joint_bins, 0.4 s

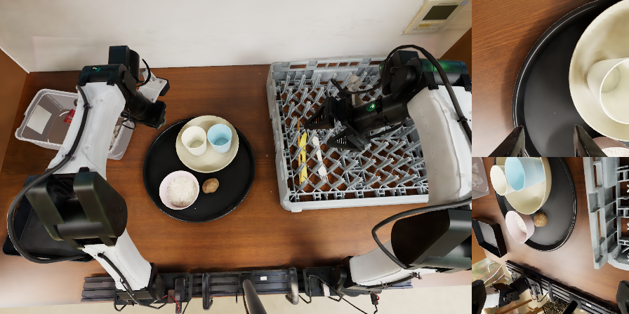R joints -8 102 101 -92 -41 4, 327 -179 266, 5 66 -75, -19 -73 -65, 91. L joints 1 116 105 -68 6 20, 437 238 167, 20 -11 -97, -34 -94 4, 35. Camera 69 27 794, 37 -1 -93, -4 -100 0

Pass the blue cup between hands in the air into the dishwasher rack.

128 128 128 128 128 128 255 100 135 145 110 115 106 92
